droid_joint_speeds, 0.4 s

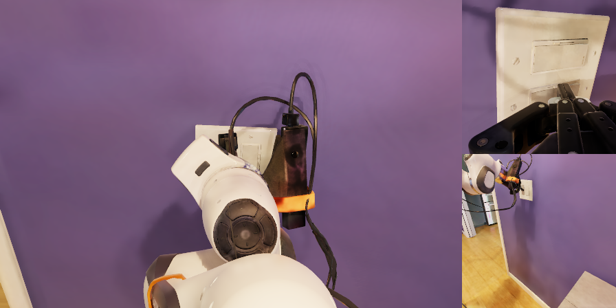R joints 4 -9 10 -142 -7 196 -83, 625 173 408, 83 24 -50, -48 -14 -86, 0. Camera -116 22 1107, 73 14 -67, 20 -98 0

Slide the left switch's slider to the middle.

[0.02, -0.11, -0.02, -0.12, -0.02, 0.02, 0.03, 1.00]
